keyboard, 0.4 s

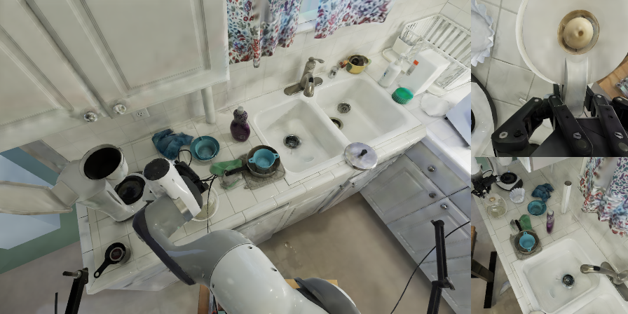R -204 864 276, 0 100 1, 70 1 -71, 31. Camera 1205, -1 86 51, 100 1 0

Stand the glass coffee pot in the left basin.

> d26 r31 w23 i1 e3 l2 x30
